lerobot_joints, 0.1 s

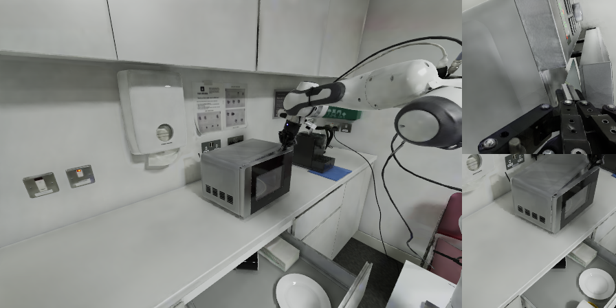R joints 26 20 -46 -90 24 119 -106, 698 -133 250, 31 3 -95, -94 17 -30, 0. Camera 136 648 534, 75 -59 -31, -62 -78 -1
{"j1.pos": 26.2, "j2.pos": 19.5, "j3.pos": -46.0, "j4.pos": -89.9, "j5.pos": 24.4, "j6.pos": 118.7, "j7.pos": -105.7, "grip.pos": 0}

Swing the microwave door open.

{"j1.pos": 26.2, "j2.pos": 18.6, "j3.pos": -46.1, "j4.pos": -92.1, "j5.pos": 24.4, "j6.pos": 122.0, "j7.pos": -105.9, "grip.pos": 0}
